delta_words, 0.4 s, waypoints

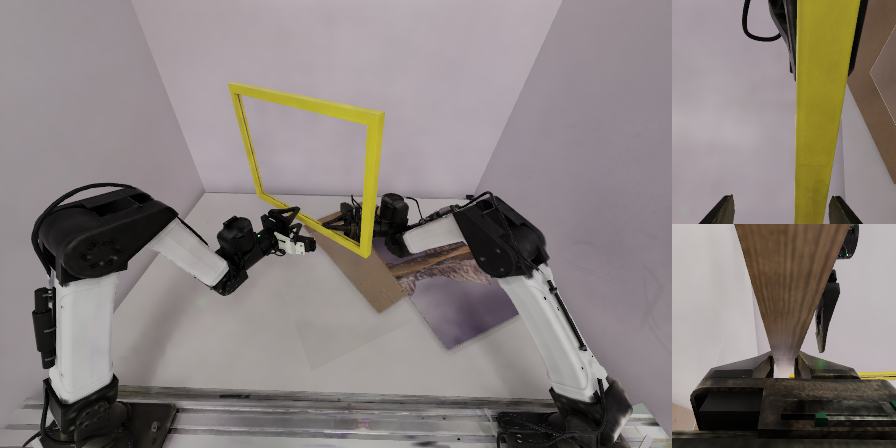R -18 456 509, -100 1 -2, -1 -100 3, 15. L -102 438 527, 60 -1 80, 1 100 0, 55. Camera 590, 1 66 76, 100 -1 0

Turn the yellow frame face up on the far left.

R up 4 away 1 tipaway 0 close 15 L right 15 down 9 away 8 tipnear 1 cw 1 tipleft 2 close 1
